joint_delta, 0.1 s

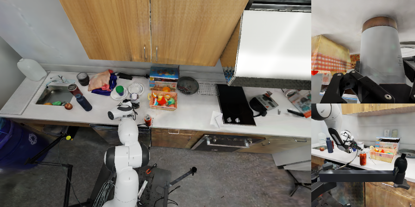R joints 9 40 23 -93 -102 143 111, 754 322 282, 81 -10 -57, 12 99 -1, 83. Camera 188 -96 1340, 49 18 -85, 36 -93 1

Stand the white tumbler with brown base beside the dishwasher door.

R500497500499498500505459
